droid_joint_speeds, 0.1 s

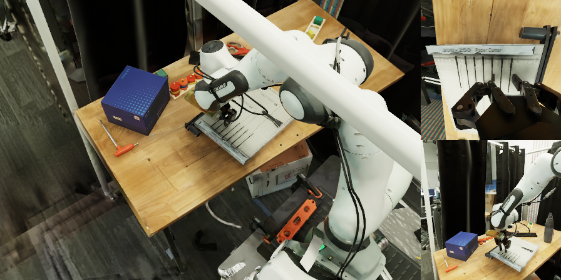R joints 3 25 -6 -119 1 137 84, 553 -32 58, -13 0 -99, 99 4 -13, 40. Camera -41 552 1234, 40 -36 -84, -67 -74 -1

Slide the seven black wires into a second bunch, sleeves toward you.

[0.00, -0.09, -0.01, -0.15, -0.01, 0.06, 0.00, 0.51]
